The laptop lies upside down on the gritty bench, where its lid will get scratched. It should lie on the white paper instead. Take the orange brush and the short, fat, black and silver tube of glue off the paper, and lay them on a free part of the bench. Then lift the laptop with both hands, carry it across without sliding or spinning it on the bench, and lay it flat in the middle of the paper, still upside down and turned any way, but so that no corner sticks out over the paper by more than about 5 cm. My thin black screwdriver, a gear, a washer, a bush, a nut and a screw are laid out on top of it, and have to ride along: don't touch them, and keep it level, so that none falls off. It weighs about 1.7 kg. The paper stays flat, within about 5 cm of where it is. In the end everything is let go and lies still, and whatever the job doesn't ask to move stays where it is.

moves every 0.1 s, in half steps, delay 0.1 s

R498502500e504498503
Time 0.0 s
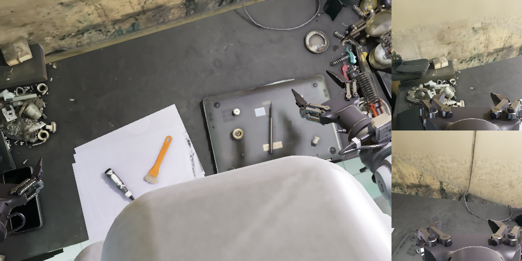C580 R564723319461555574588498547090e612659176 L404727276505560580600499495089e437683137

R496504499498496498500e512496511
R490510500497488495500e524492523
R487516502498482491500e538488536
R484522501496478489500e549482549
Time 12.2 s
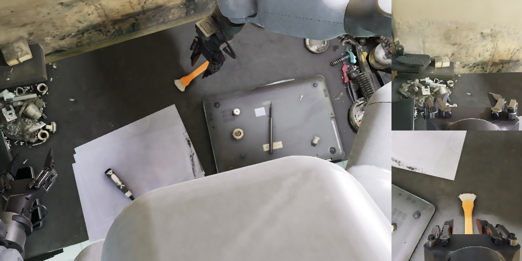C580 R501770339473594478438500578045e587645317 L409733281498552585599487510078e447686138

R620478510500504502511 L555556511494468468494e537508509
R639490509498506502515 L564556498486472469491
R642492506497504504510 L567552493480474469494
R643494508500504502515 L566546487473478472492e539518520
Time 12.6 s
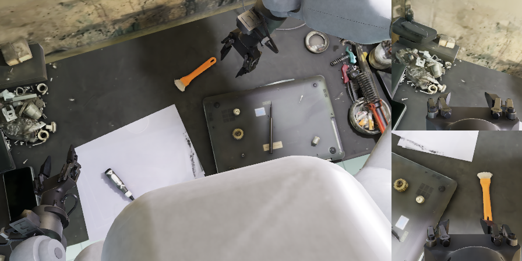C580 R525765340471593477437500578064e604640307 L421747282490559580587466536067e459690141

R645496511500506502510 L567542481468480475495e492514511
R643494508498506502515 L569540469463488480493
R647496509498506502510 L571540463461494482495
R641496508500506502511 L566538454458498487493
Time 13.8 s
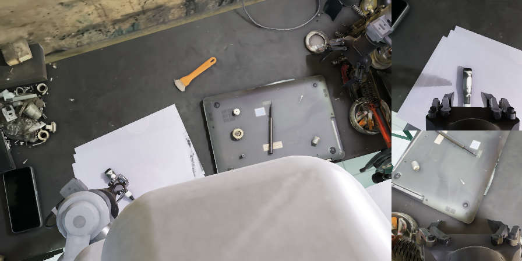C580 R591768335467591475440500580088e627640283 L448767262498597525572484568054e435703156

R507502497
hold
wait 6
L499508506500500500490
L498518512500502500490
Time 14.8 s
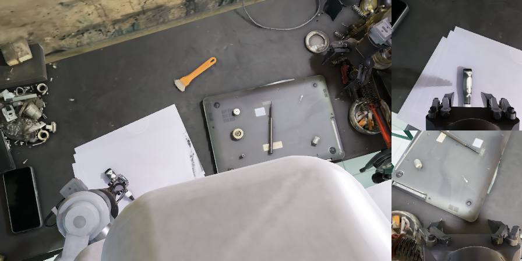C580 R592769334467591476440500580088e627640282 L449767262498597525572484567054e431703156

L493534517500502502493e445504528
L490546518498502502500e430502535
L491544513
L497538505
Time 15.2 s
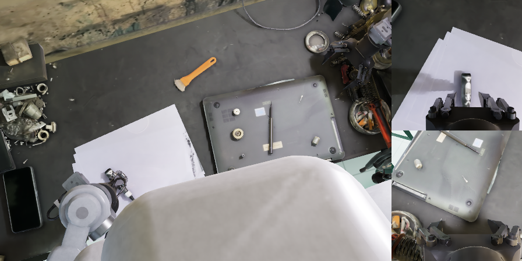C580 R592769334467591476440500580088e627640282 L448773266498597525573484567045e422704161

L498524500e454490515
L498512498e441486519
L496504499500504502466
L500502500500502500466
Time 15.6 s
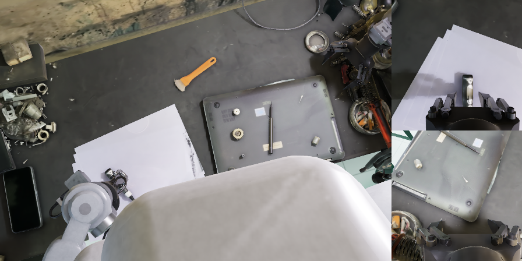C580 R592769334467591476440500580088e627640282 L447777266498597525573484567040e415703165

L500502500500500500476
L500502500500500500490
L498500500500500500490
L498500500500500500491
L500484500
L500468500
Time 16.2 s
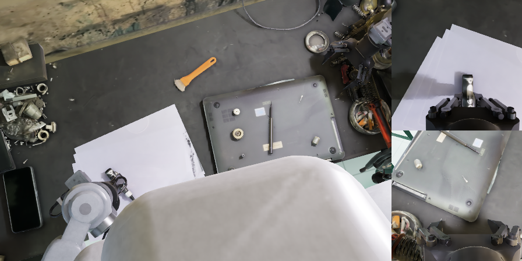C580 R592769334467591476440500580088e627640282 L448777266498597525573484566021e413702165

L500450502e467488512
L498440502e456486518
L499460504
L503484505
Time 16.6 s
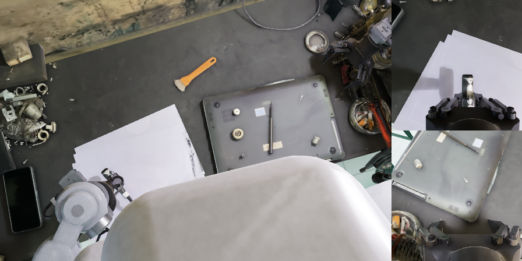C580 R592769334467591476440500580088e627640282 L447769266498597525573484566021e409701167

hold
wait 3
L502498513500502500490
L501498527500506500490
L499500555500510500490e466518569
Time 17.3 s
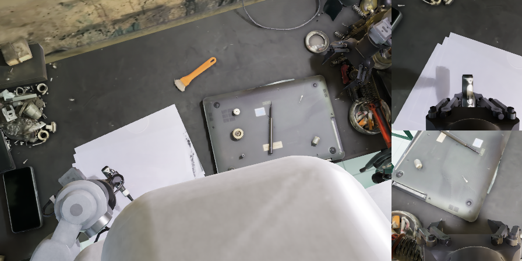C580 R592769334467591476440500580088e627640282 L447767267499597525574484565021e408702170

L499500575500514500490e457520593
L492498602502520502490
L497500618502522502490
L497498628502522502490e479520635
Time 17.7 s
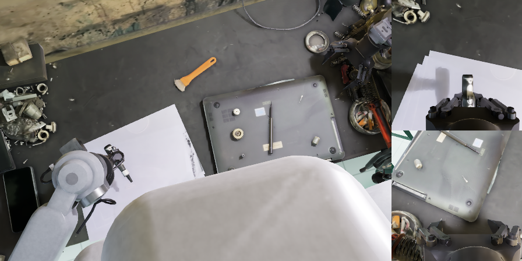C580 R592769334467591476440500580088e627640282 L448767283502597525581484556021e403707188

L497498628500524500490e470504639
L490498631502524502490
L495500629502522502490
L501508618500520500490e473466625
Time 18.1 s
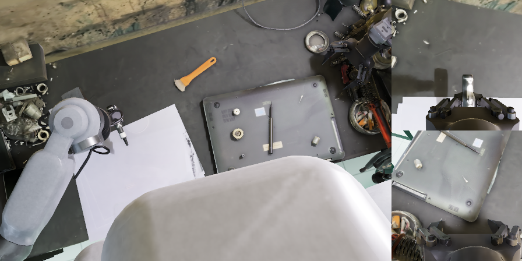C580 R592769334467591476440500580088e627640282 L448766309506597525590484540021e400708213

L497512609498518500490e444432629
L483524586499514504490
L487534567499510504490
L497544536498506502490e486466550
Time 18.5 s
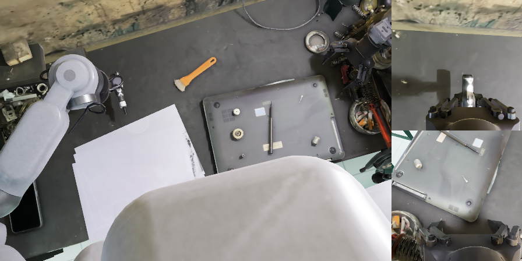C580 R592769334467591476440500580088e627640282 L448769329510597524594483529021e394700235

L495542524e489474535
L492536509
L493526503
L502514502e487478516
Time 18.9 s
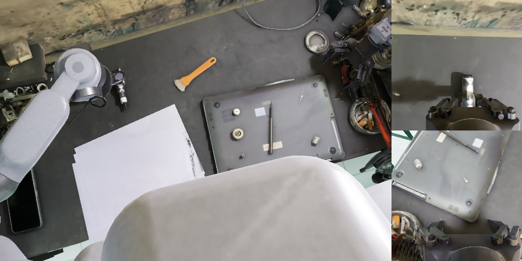C580 R592769334467591476440500580088e627640282 L447776333509597523595484528021e392696241

L502510500e480470520
L496504501500500502517
L498502502500500500517
L500502500500500500514
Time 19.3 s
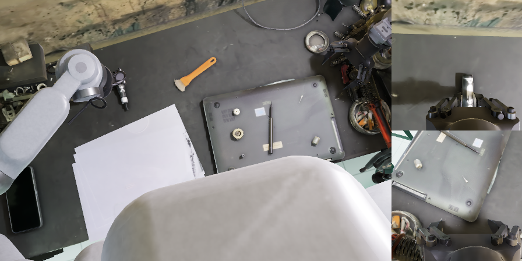C580 R592769334467591476440500580088e627640282 L448777333509597523595484528028e391692244

hold
hold
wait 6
L500486500500502500507
L500474500500502500507
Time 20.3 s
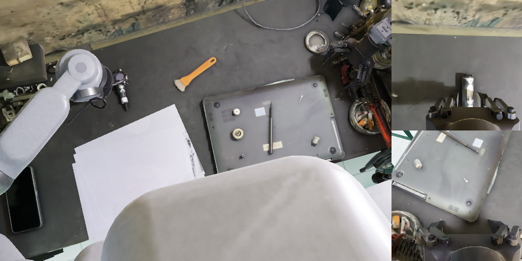C580 R592769334467591476440500580088e627640282 L448777333509597523595484528037e390692243

L507448497507508497536
L511430494513514496533e454448493
L520424490521522496537e442436484
L525428485525530497520
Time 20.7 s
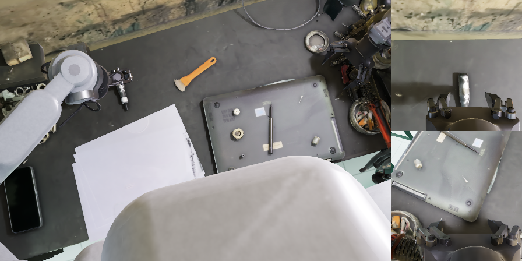C580 R592769334467591476440500580088e627640282 L448767332512595528596482520073e385687242

L525450478519526496511
L520464484513518496500
L512484490504508499500e482470500
L507496493e488476508
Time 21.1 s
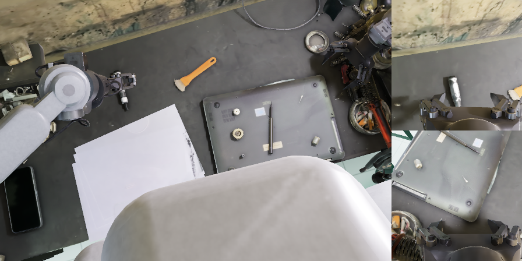C580 R592769334467591476440500580088e627640282 L452758330518591537598479504088e379680237

hold
hold
L502498500502500498500e499500496
L510500502505500497500e501504494
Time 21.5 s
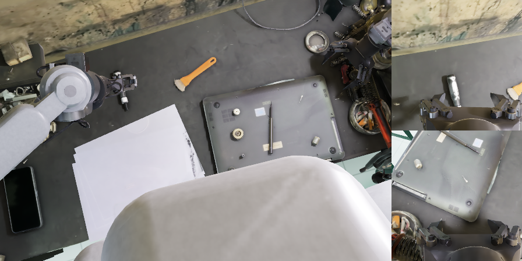C580 R592769334467591476440500580088e627640282 L452758329519591537598479503088e378678238

L522502504505502495500e505514493
L533502507507504493500e510522492
L545500511512504490500e512528490
L553500513515506489500e515532485
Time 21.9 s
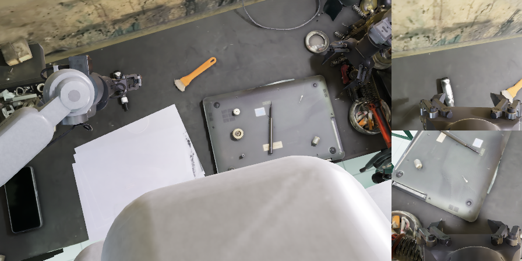C580 R592769334467591476440500580088e627640282 L455758330521589541597477501088e378680237

L561498512517506487500e520538484
L567494513519506485500e523544478
L572492508521508486500e526548473
L574488507524508484500e529550467
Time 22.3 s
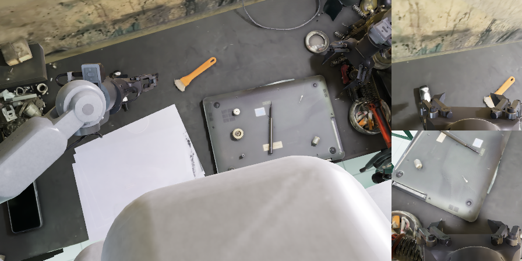C580 R592769334467591476440500580088e627640282 L468758334531580552595468492088e383688233

L576484505524508482500e532552462
L577478501524508482500e535552456
L574472496526508481500e538552451
L571468492528510483500e540550441
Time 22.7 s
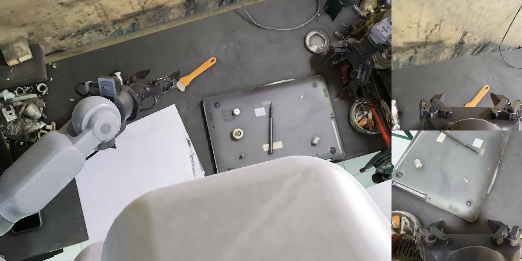C580 R592769334467591476440500580088e627640282 L483754335543565563590461479088e389698225

L564470484529510485500e545548436
L561466480529508485500e547544430
L553470470527508489500e550540424
L546468464528510491500e551534420
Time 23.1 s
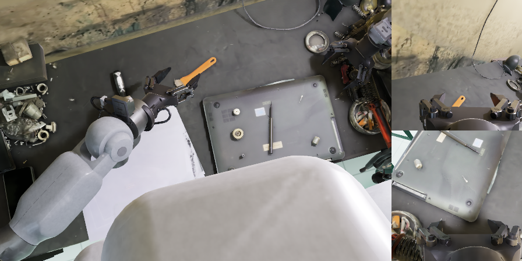C580 R592769334467591476440500580088e627640282 L496747332553546571584459464088e398707213

L539472459528510493500e551528416
L532482451525510497500e554522415
L529488445522510500500e554514413
L524498440520510504500e554508411
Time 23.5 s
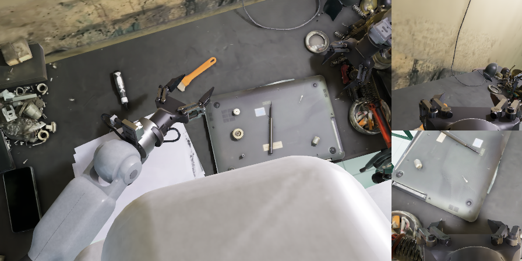C580 R592769334467591476440500580088e627640282 L504742323560530574579466449088e408712196

L522506433519512508500e554500411
L517516426516512511500e553492411
L514524421511512515500e552486414
L512532419507514516500e551482418
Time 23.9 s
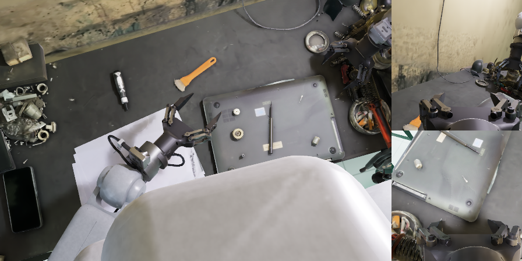C580 R592769334467591476440500580088e627640282 L509744309565525572576480438088e419712179

L511538416505514517500e548476424
L507544416502514519500e545472427
L505548411500516518500e542470433
L501548414498516518500e539468438
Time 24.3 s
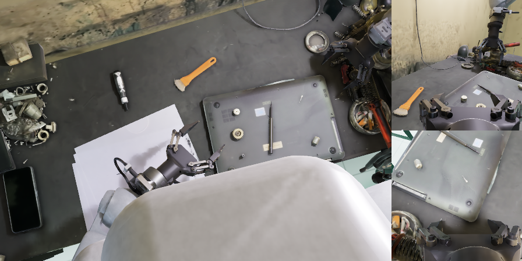C580 R592769334467591476440500580088e627640282 L511753292570531565570492429088e428708164

L498550416496514518500e535468446
L497544422495514515500e532468451
L496542428493512513500e529470459
L492536439495510513500e523474466
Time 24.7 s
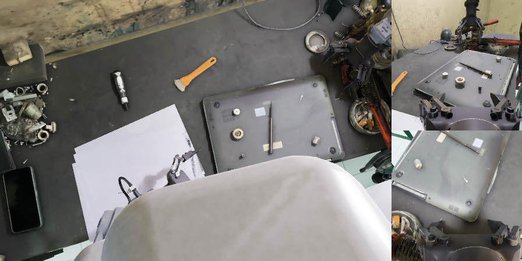C580 R592769334467591476440500580088e627640282 L511763275572541556562499421088e435702154

L494530446494508511500e518478473
L495518462496506507500e512484480
L496510477e508490489
L498504491e505496495
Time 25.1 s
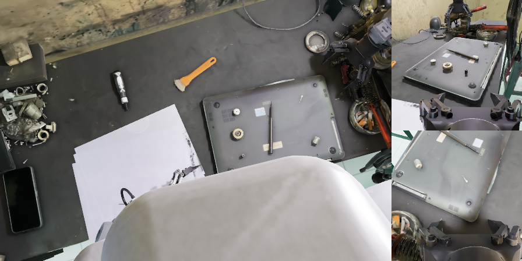C580 R592769334467591476440500580088e627640282 L510768266572547551557500418088e438698149

L498502498
hold
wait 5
R497510495 L511514506
R494520489500502500500 L521526516
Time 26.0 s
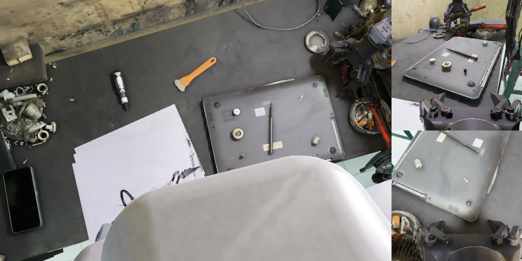C580 R592769335467591476440500580088e627640283 L510768265572548550557501418088e439698149

R491532486 L526532522500502500500
R488534487 L525532519e489530536
R491524492 L516522511e478522528
R497522493 L511522504498504500500
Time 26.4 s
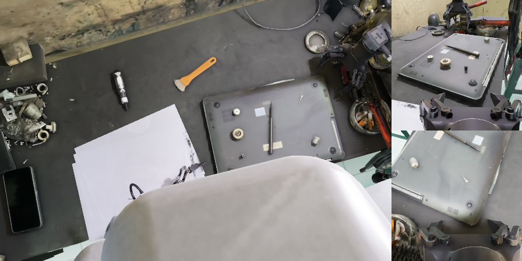C580 R590774333466591476441499581088e626641284 L515774269572548550557501418088e440702153

R498524498 L507522504
R499518496 L505516505
R497510495498500500490 L505508503500500500490
R497508495498500500490 L505504505502500500490e482506511
